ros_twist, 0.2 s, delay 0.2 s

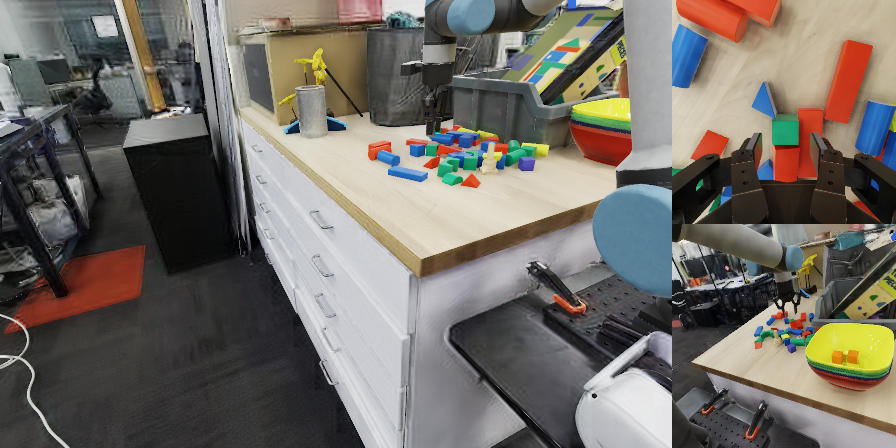R 639 -22 73, 0 0 -100, 57 -82 0, 43. Camera -101 582 303, 81 -34 -47, -42 -91 -6

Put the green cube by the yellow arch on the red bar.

twist: {linear: {x: 0.000, y: 0.000, z: -0.025}, angular: {x: 0.00, y: 0.00, z: 0.00}}
gripper: {position: 0.043}
